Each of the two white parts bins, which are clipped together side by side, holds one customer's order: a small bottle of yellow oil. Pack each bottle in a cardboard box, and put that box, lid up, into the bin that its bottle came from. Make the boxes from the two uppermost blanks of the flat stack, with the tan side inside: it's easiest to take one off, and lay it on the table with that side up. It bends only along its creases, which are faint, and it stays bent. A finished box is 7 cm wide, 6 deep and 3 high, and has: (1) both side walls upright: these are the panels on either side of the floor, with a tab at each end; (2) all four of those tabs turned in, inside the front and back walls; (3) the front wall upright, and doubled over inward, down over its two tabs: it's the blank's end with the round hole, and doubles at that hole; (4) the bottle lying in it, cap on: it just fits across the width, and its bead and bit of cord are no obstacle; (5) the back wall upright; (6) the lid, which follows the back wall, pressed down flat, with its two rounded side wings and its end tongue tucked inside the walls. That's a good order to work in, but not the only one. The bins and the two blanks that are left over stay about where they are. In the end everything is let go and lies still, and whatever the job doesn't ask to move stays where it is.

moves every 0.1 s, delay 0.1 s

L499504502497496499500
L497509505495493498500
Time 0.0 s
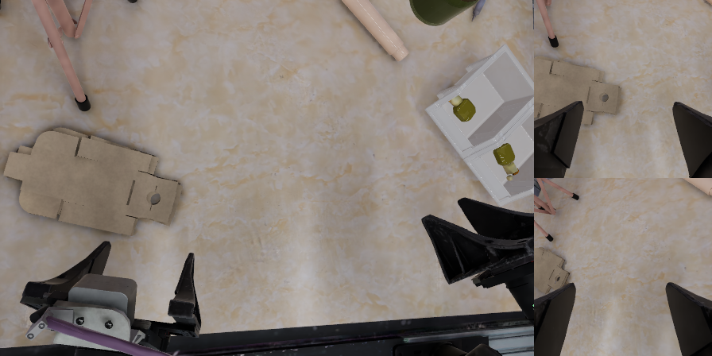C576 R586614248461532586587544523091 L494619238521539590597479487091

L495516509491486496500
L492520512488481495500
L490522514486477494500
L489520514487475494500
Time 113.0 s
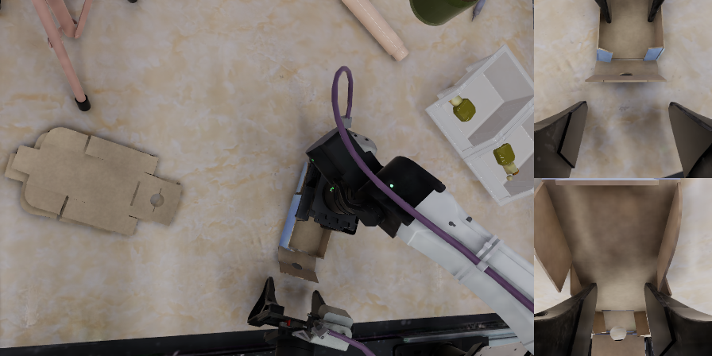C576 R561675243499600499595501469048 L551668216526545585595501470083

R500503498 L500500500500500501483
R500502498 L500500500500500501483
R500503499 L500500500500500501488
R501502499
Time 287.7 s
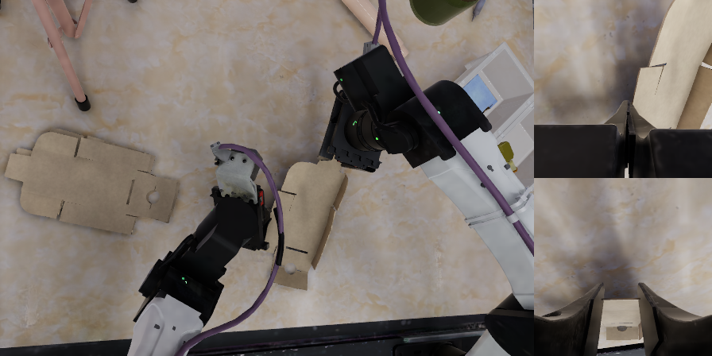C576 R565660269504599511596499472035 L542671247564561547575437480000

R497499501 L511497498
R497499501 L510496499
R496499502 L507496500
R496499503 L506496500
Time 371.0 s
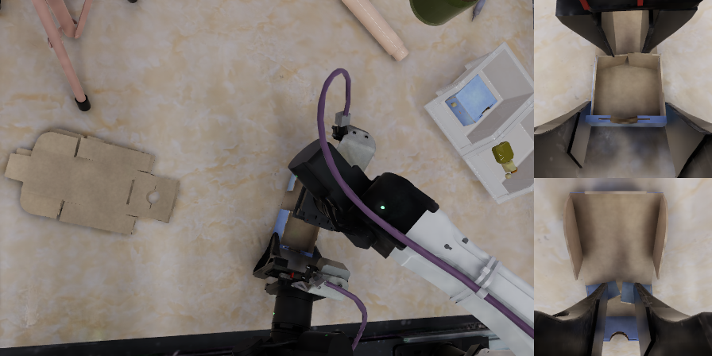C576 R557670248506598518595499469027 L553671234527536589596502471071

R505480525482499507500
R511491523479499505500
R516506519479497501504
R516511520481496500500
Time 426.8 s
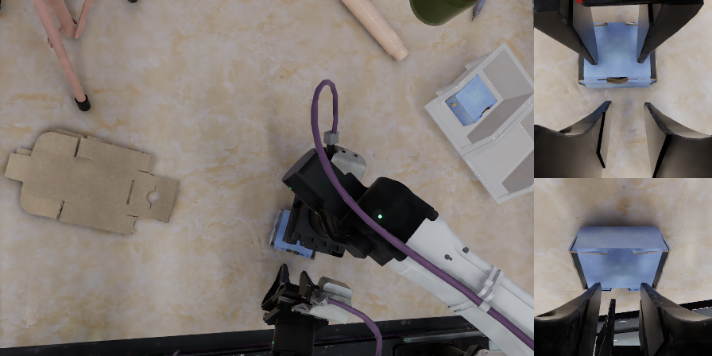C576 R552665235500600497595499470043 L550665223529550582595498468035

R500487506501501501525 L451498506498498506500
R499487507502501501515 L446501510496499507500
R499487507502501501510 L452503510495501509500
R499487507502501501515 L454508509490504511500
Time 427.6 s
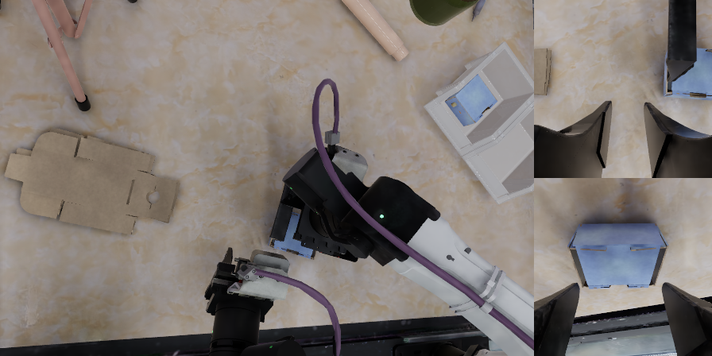C576 R552664235500600497595499470083 L524655233520556580598496478035

R502494504505500498508 L475507500487505507514
R504497503507500497506 L468498508487500505510
R503497502506500498500 L476497507491500503500
R501497502509500498500 L478498505490501503515
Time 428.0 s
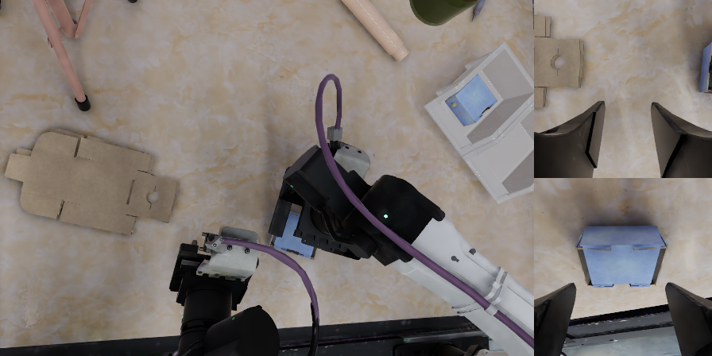C576 R552662237501600501595499470090 L514654236514565575598499482048

R500497501512500497500 L476500504489501504515
R500499501516500496500 L467497509489498504510
R500500502518501496500 L466493512490496503512
R500500505519501496500 L472495509490499502511
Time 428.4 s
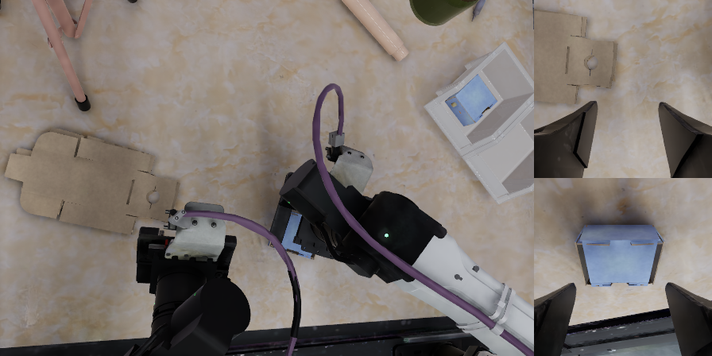C576 R553661236506599511596498472090 L502651241506570571600499492066

R500500508518502496500 L479498506490501502508
R500500509515502497500 L487502502491503501500
R500502508514502498500 L491505501491503501506
R501503507512502498500 L494506501492503501506
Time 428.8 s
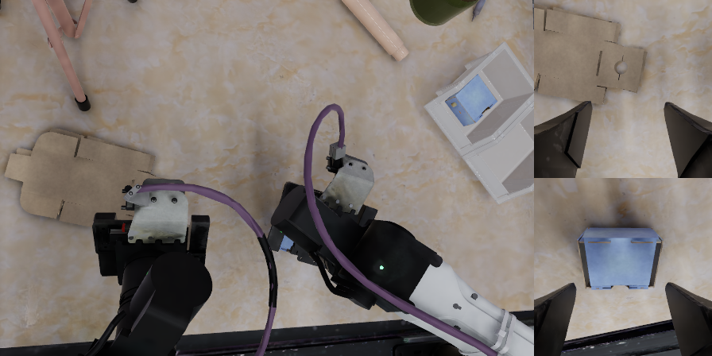C576 R552661236509597523596498471090 L495647244502573568600500497075

R501502506511501499500 L494505502493503501505
R500501506510501499500 L496504503494503501500
R500501505509501500500 L499505501495504500500
R500503505507501500500 L502506501495504500500
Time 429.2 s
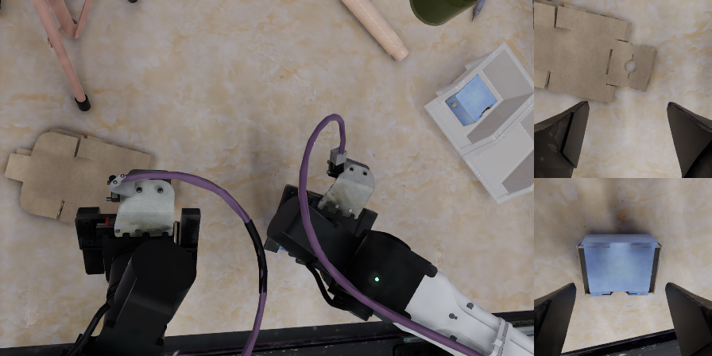C576 R553662237511595529596498471090 L491647244500575566600500499080

R500506504505501500500 L504507499496504500500
R500509504504500501500 L505507500496504500500
R500510503504500501500 L505506500497504500500
R501509503504500500500 L505506500497504500500
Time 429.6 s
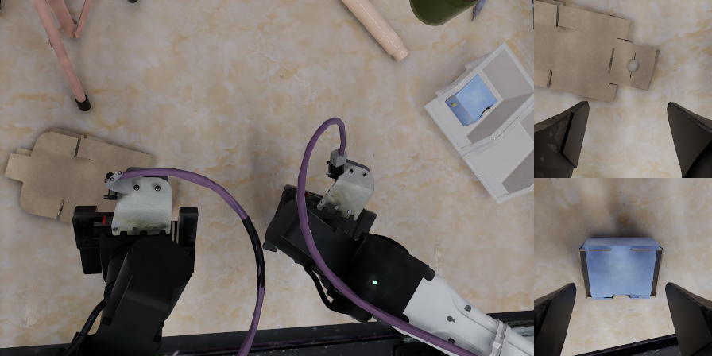C576 R553663237511594531596498470090 L491647244500576565600501499080

R499505503504500500500 L504505500497504499500
R499503504504500501500 L503503501498503499500
R499503503503500500500 L502501501
R500503503
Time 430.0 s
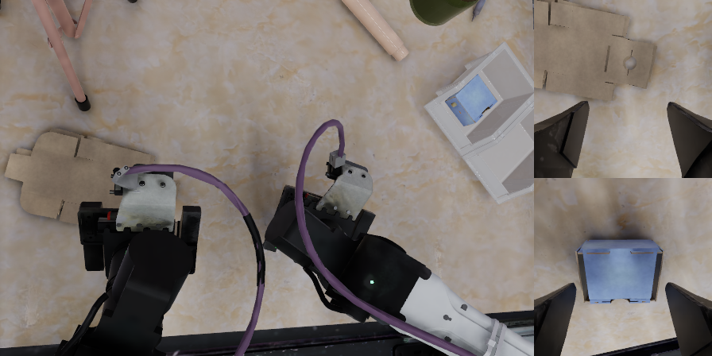C576 R553664237511594532595499470090 L492648244503578563600500496080

R500503502
R500503502
R500502501
hold
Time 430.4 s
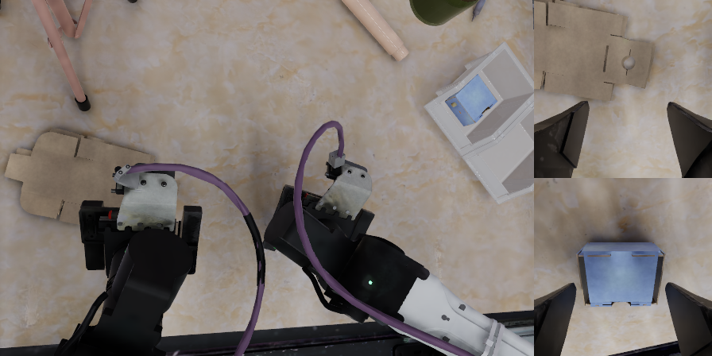C576 R553665237511594533596499470090 L492649244503578562600500495080

hold
hold
hold
hold
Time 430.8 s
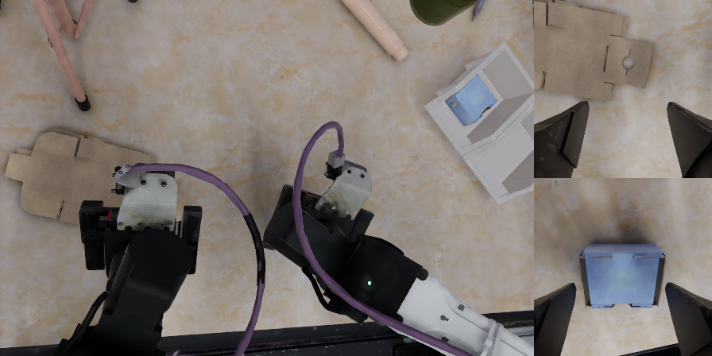C576 R553665238511593534596499470090 L492649244503578562600500495080

R501503499
R501506499
R501508500
R499509501
R499511501
R499513501
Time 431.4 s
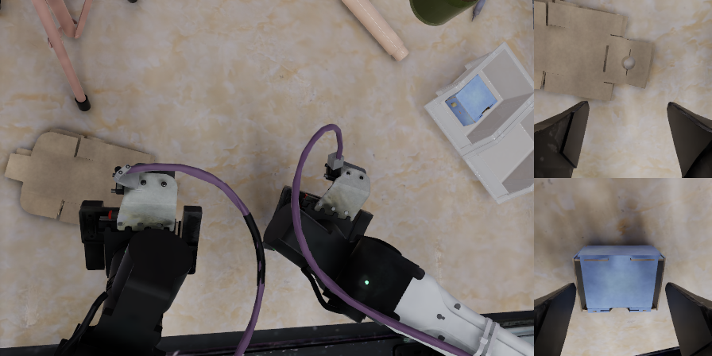C576 R553667237512593534595499470090 L492649244503578562600500495080

R499513501
R499513501
R499513501
R500515501
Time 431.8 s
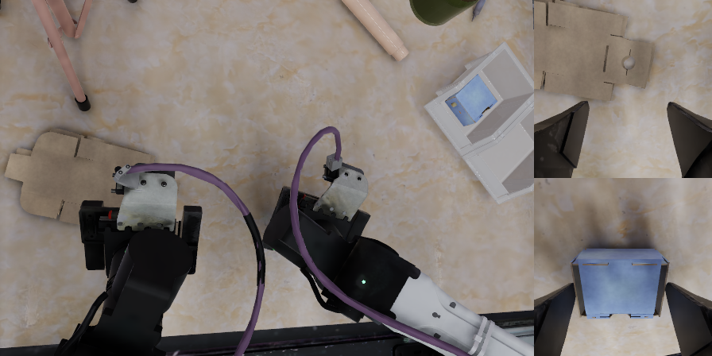C576 R553669237511593535595500470090 L492649244503578562600500495080

R500515501
R500513501
R501512500
R501510500
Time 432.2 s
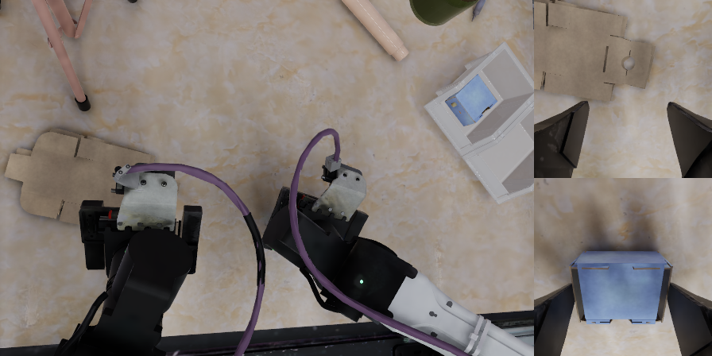C576 R553670238510593536595501470090 L492648244503578562600500495080

R501510500
R501510500
R502510500
R501509500
R501506500
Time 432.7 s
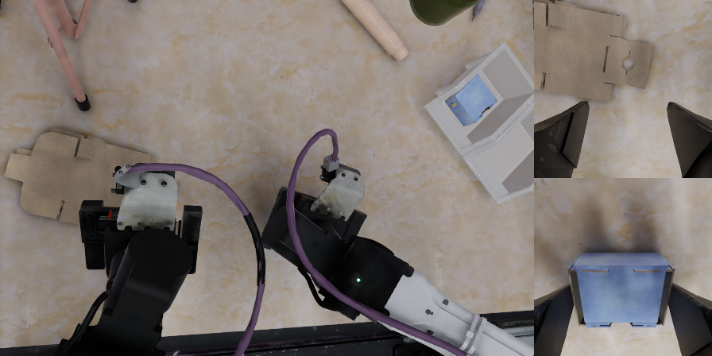C576 R553672238510593535595500470090 L492648244503578563600500495080

R500503500
hold
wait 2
R499499500500500501491
R499499500500500501491
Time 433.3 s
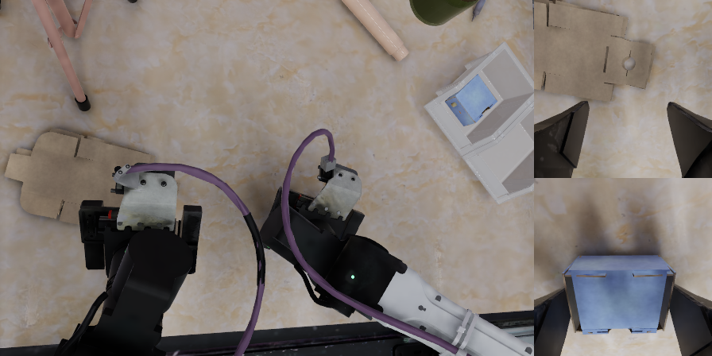C576 R553673237512593534595499470089 L492648244503578563600500495080

R499499500500500501493
hold
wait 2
R500499500500500501490
R500499500500500501490
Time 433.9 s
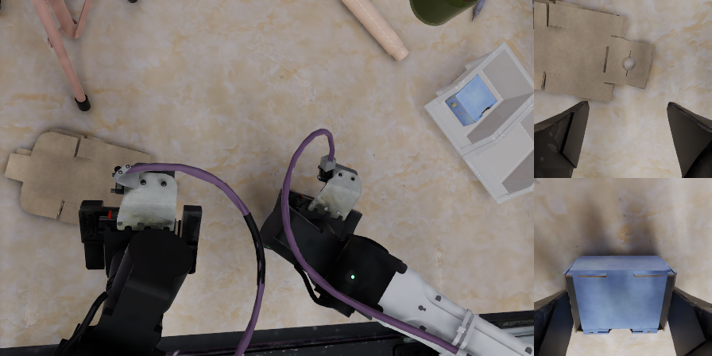C576 R553673237511593534595499470081 L492648244503578563600500495080

R500499499500500500493
hold
hold
hold
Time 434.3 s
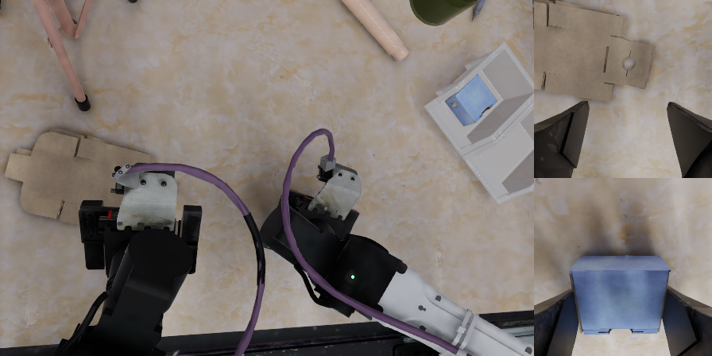C576 R553673238511593535595500470073 L492648244503578563600500495080

R501499499500500500489
R501499499500500500489
R501499499500500500490
R501499499500500500491
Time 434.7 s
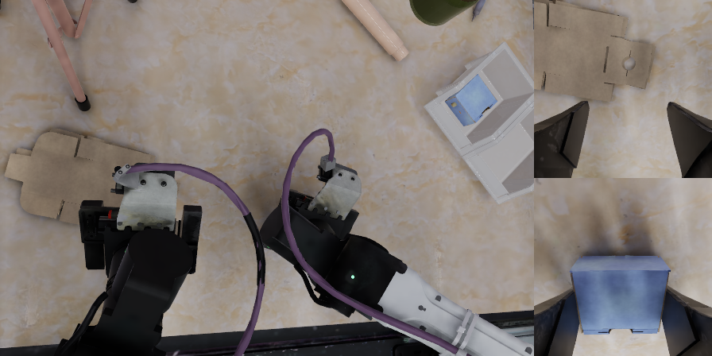C576 R553673238511593535595500470072 L492648244503578563600500495080

R501499500500500500491
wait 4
R500494499
R500489499
R506479502
R511469505
R523459511500499501490
R535452518501497502490
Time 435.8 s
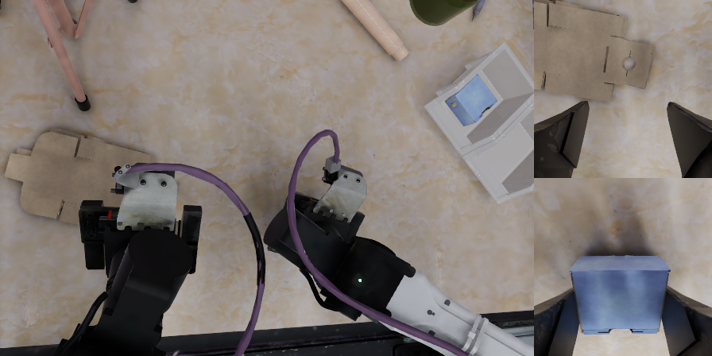C576 R555670236512593533596498471072 L492648244503578563600500495080

R541456521501494501490
R543464519501490500490
R542476513499486498490
R531489507497487497490
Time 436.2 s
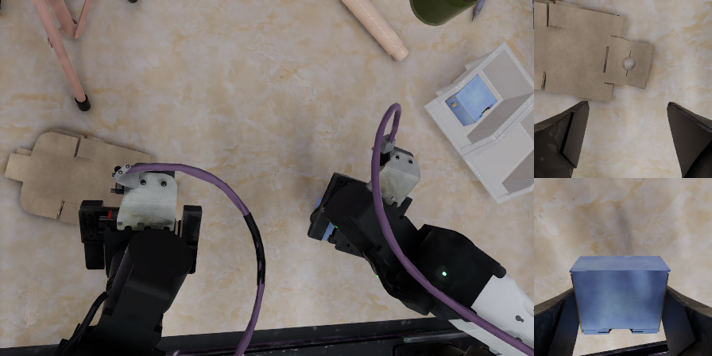C576 R567656243508593537596503473072 L492648244503578563600500495080

R531491509498486498490
R532490511499485499490
R538487514499483500490
R528486515501486501490
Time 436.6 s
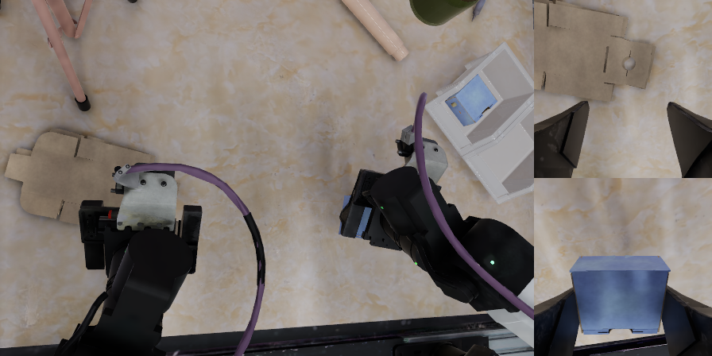C576 R579654245507594534599499483072 L492648244503578563600500495080

R526487517502485501490
R527491516501484501490
R535492519501483501490
R528491518502486501490
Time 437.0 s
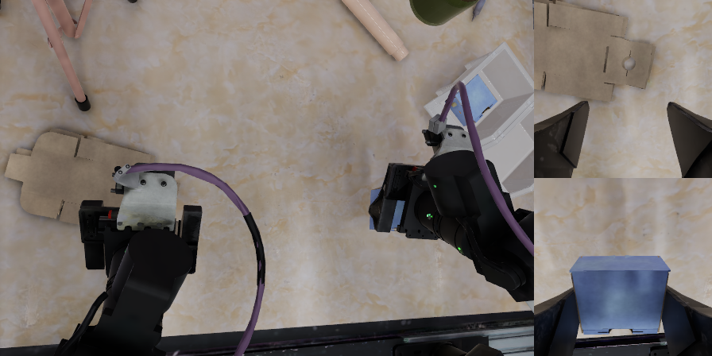C576 R590651248503594533600499494072 L492648244503578563600500495080

R527490518503485502490
R526491519503483502490
R533491521503482503490
R528492520503486502490
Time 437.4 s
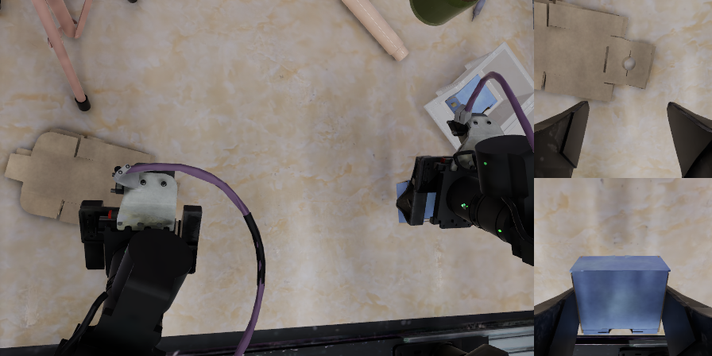C576 R601649252499595532600500505072 L492648244503578563600500495080

R526491520504485502490
R527490522504483502490
R533489526505482503490
R528488525505486502490
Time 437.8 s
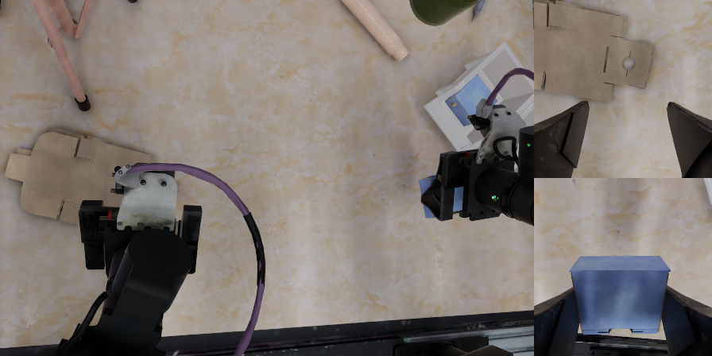C576 R612649255495595530599500515072 L492648244503578563600500495080

R527489526505484502490
R527493526503483502490
R534495527502482502490
R530496523502486502490
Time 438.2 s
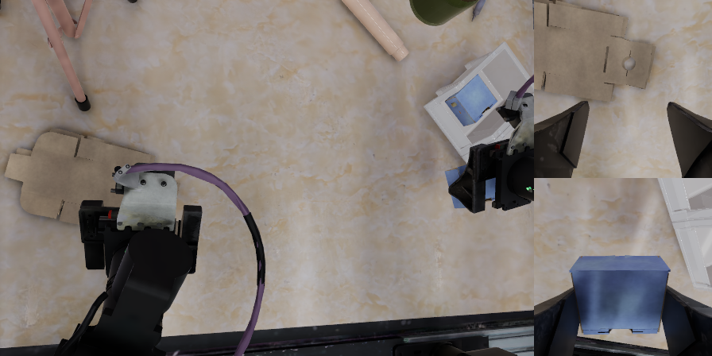C576 R622647259491594532597501526072 L492648244503578563600500495080

R529496522502484502490
R529496522502483502490
R536497525502482502490
R529498522502485502490
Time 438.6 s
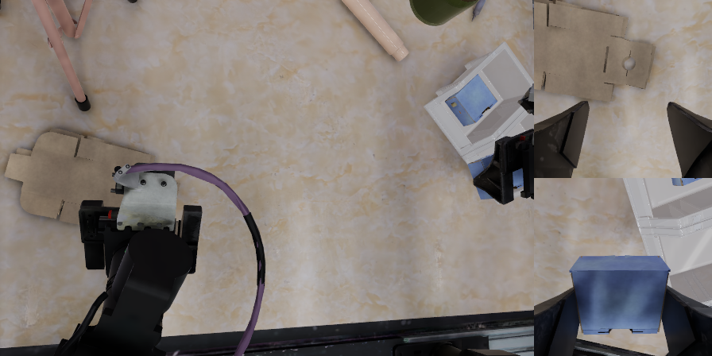C576 R634646264487594530593501536072 L492648244503578563600500495080

R529499521502484503490
R529499521502483503490
R535499524502483503490
R529501520502486503490
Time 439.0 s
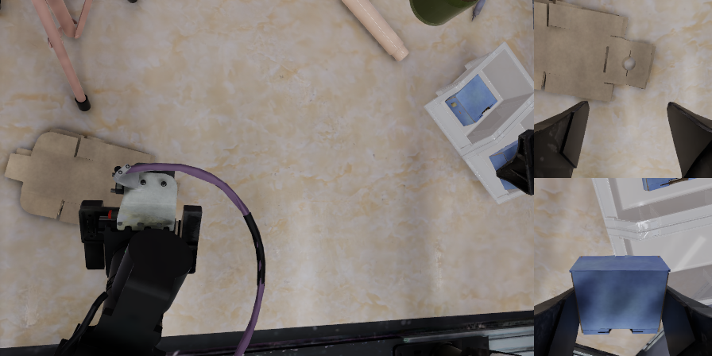C576 R644646268483594529588501547072 L492648244503578563600500495080

R524503516502487503490
R518503514502488503490
R518502515502489503490
R518502515502490503490
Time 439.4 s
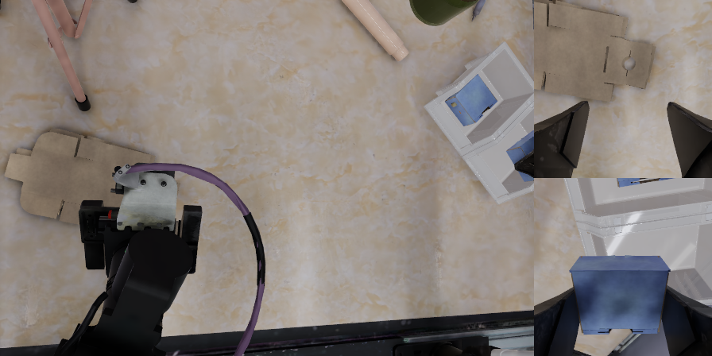C576 R653647272481594527583501555072 L492648244503578563600500495080

R514502513502492504490
R510502511502493504490
R508501511502494504490
R508501511502494503490
